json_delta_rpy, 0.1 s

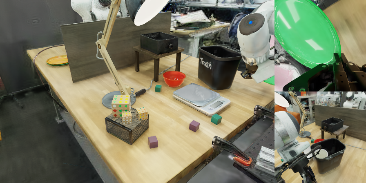R 289 -302 78, 1 -68 -73, 54 63 -57, 5. Camera 27 563 433, 70 -52 -49, -61 -79 -2

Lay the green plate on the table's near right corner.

{"arm": {"position": {"x": 3.6, "y": -2.6, "z": -2.3}, "rotation": {"roll": -0.1, "pitch": -0.1, "yaw": 1.8}, "grip": 0.00}}
